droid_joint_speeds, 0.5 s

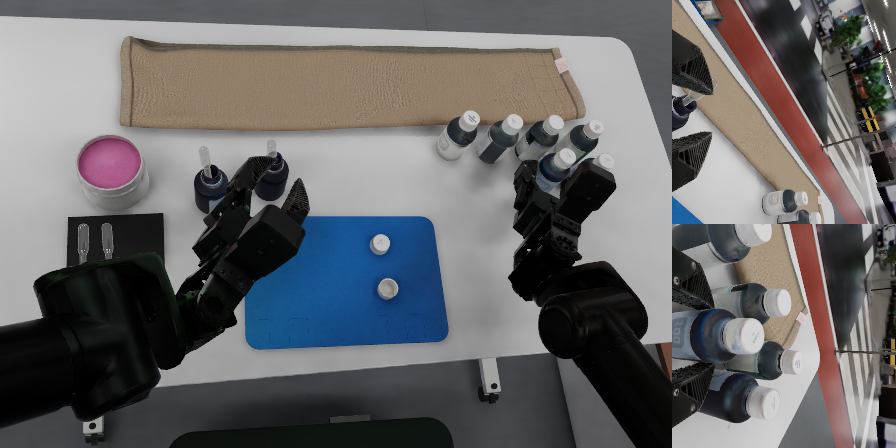R joints -10 -15 22 -74 -35 1 -43, 558 -332 46, 78 -45 -43, -50 -86 0, 48. L joints -64 58 -112 -108 47 -9 37, 491 120 162, 83 -44 -35, -55 -76 -34, 36. Camera 147 209 855, 36 -20 -91, -8 -98 18

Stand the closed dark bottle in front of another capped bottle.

[-0.04, -0.06, 0.12, 0.04, -0.11, -0.07, -0.05, 0.35, 0.47, -0.12, 0.33, 0.17, 0.43, -0.59, 0.18, 0.62]
